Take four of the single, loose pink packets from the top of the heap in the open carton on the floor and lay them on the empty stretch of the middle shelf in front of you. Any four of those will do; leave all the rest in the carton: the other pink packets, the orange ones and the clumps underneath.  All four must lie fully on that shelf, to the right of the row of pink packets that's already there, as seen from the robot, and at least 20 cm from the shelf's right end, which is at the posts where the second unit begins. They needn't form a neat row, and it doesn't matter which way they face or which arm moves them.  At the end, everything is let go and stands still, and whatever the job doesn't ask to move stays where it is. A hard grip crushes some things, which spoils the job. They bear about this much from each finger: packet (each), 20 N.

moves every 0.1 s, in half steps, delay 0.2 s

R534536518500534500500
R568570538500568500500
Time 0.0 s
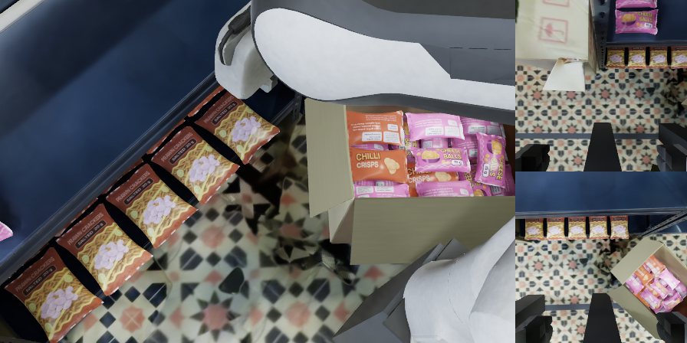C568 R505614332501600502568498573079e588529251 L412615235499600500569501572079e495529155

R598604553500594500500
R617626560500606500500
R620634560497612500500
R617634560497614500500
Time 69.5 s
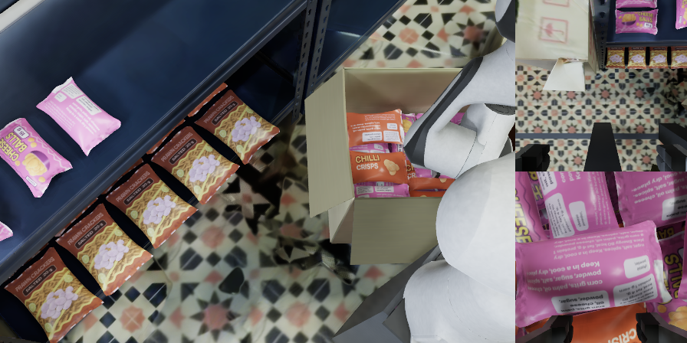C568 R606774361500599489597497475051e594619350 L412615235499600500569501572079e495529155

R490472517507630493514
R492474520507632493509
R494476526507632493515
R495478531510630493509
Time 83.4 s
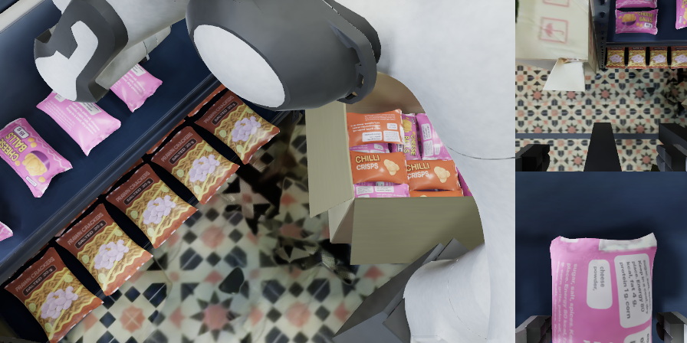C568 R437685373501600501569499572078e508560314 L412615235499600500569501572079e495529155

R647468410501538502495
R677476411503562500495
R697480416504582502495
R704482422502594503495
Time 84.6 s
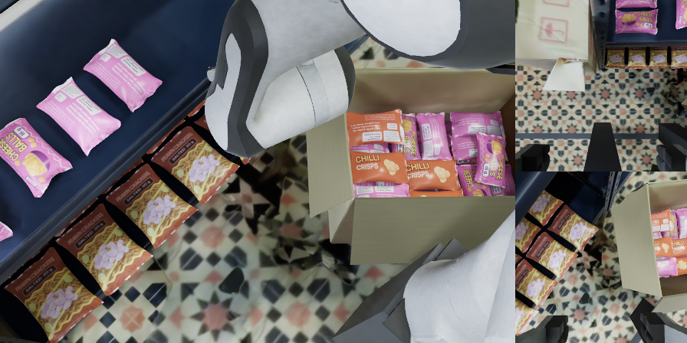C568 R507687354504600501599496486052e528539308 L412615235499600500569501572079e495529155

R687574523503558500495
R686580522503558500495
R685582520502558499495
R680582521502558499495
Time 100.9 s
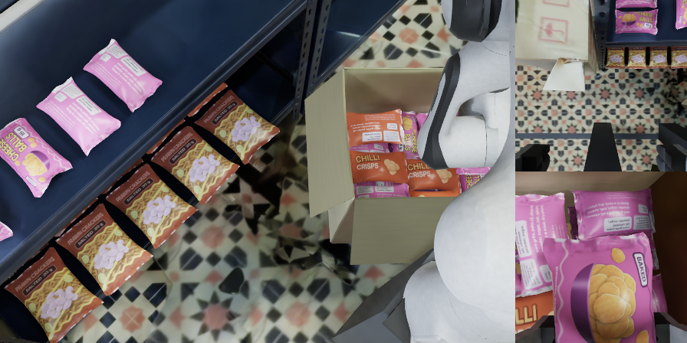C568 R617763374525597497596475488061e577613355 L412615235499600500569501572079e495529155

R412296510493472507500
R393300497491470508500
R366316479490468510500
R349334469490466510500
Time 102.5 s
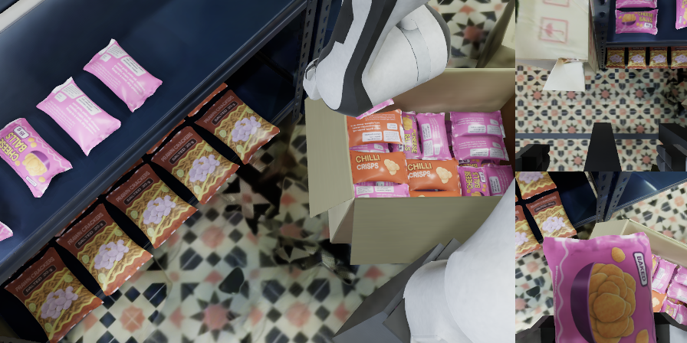C568 R536696374507600502590493543061e545546329 L412615235499600500569501572079e495529155

R327426479496474508500
R324438496496474508500
R323458516496474505500
R321474530497474502500
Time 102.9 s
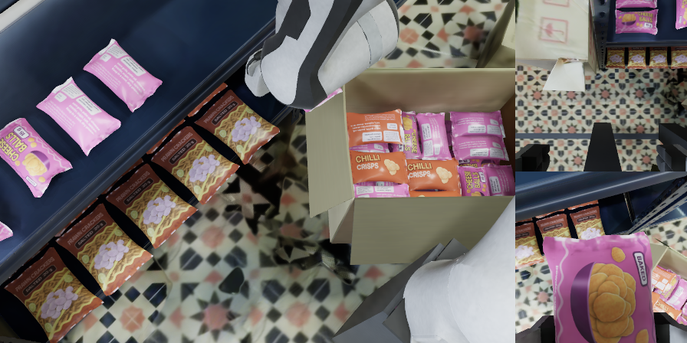C568 R510684371502600502583497556061e542539319 L412615235499600500569501572079e495529155

R320490542496476501500
R317508549496476501500
R329524558494480502500
R342534564494484502500
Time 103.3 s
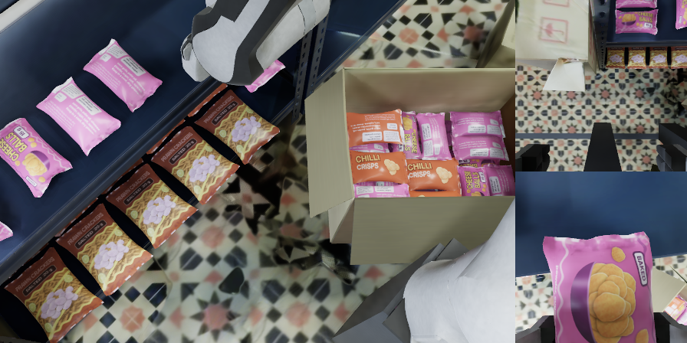C568 R485676376501600503574497567061e536540317 L412615235499600500569501572079e495529155

R368542565493488500500
R388546566494492499500
R418552547496494501500
R441558531496494501500
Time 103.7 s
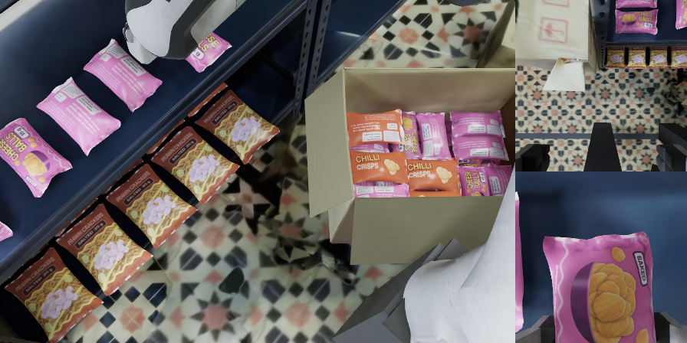C568 R464677386501600502570498571061e527550323 L412615235499600500569501572079e495529155

R462556512496494501500
R476550500496494501500
R481534494496494501500
R484518491498494501500
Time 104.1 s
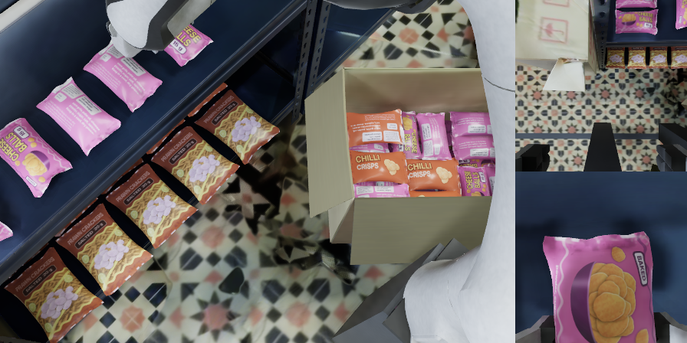C568 R457684392501600501570498571061e522559328 L412615235499600500569501572079e495529155

R484508491498494501517
R484504491498492501517
R486504490498492501512
R488506489498492501500
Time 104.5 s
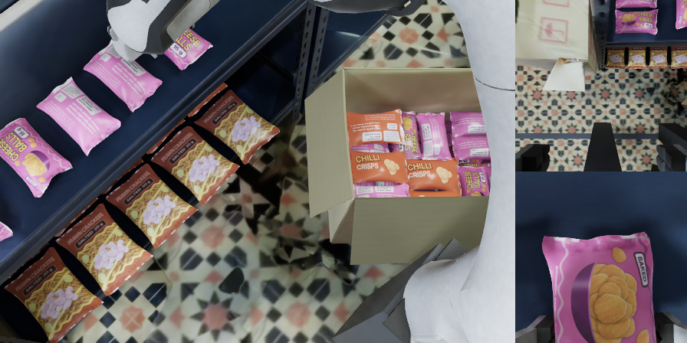C568 R457687392501600501570499571072e521561330 L412615235499600500569501572079e495529155

R488506489
R490506492
R495504496
hold
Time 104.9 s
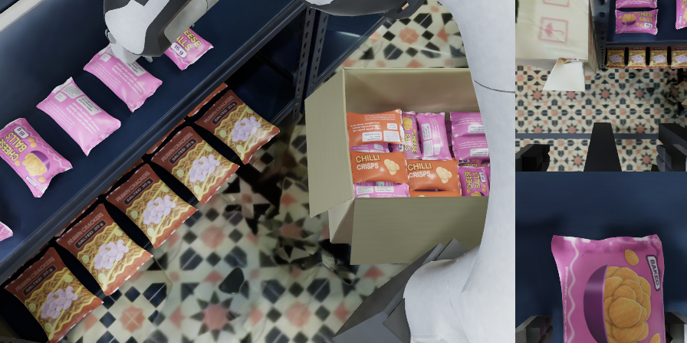C568 R456687391501600501568498573078e521561329 L412615235499600500569501572079e495529155

hold
hold
hold
hold
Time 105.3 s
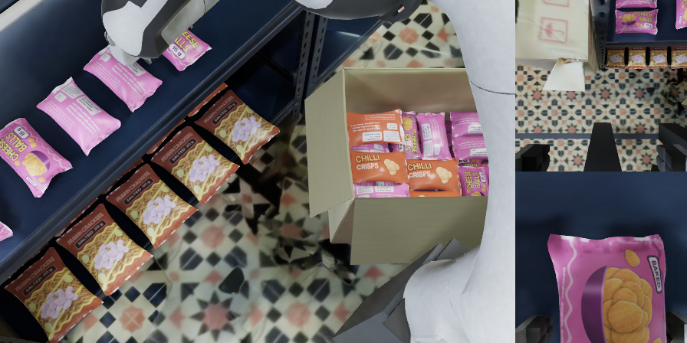C568 R455688391501600500567499574078e520562329 L412615235499600500569501572079e495529155

hold
R500480497
R504462495
R516450481
R532442466
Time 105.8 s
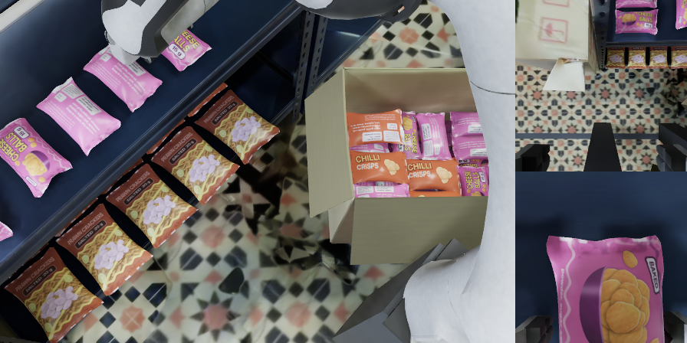C568 R455687391501600500568499574078e520561329 L412615235499600500569501572079e495529155

R560446439
R584454417
R604462398
R618468389
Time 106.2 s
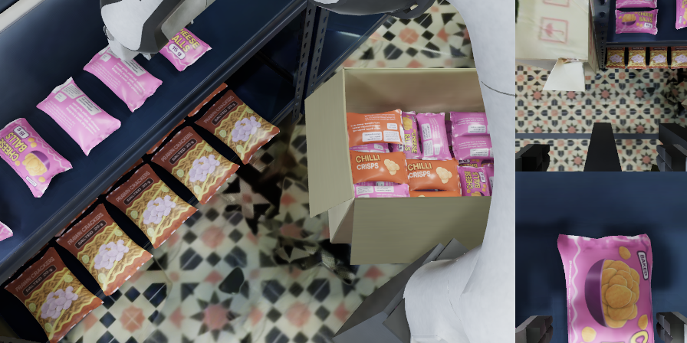C568 R457683389500600501568499573078e522557327 L412615235499600500569501572079e495529155

R625470382
R630470378
R599470407
R568472436
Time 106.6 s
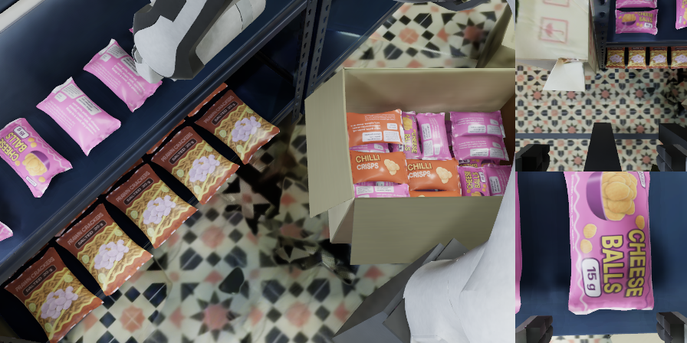C568 R470682376501600500568499573078e527548321 L412615235499600500569501572079e495529155

R538474464
R521478481
R514484485
R512486486
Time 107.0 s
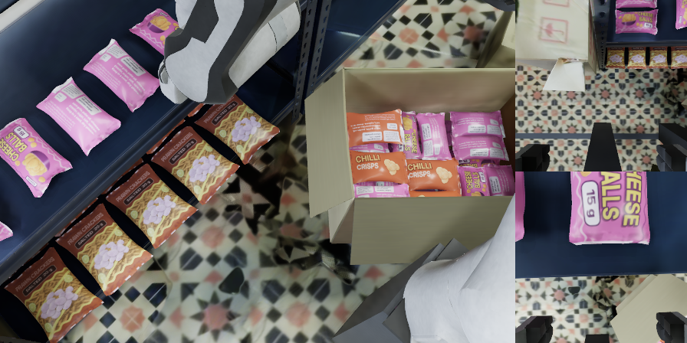C568 R478680368501600500568499573078e532542317 L412615235499600500569501572079e495529155

R512488486
R510488490
R505490494
R502494496
